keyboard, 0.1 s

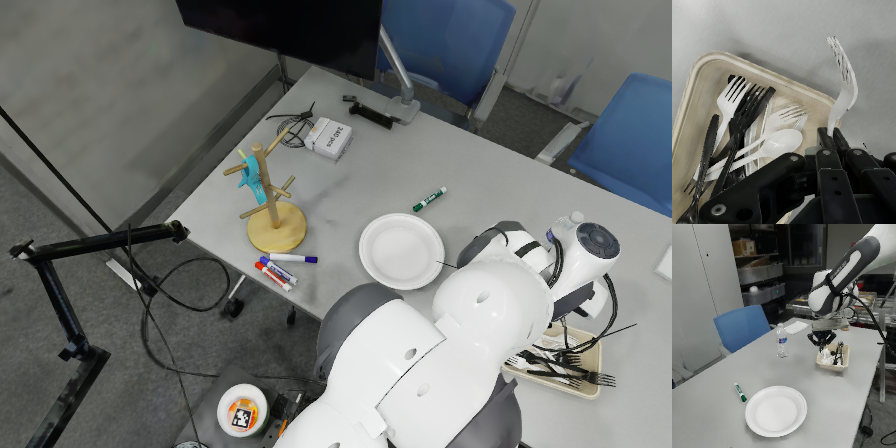R 415 952 326, 2 100 1, -8 -1 100, 5. Camera 1068, 0 87 50, 100 0 0

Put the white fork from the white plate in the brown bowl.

> d11 f2 s10 e3 x4
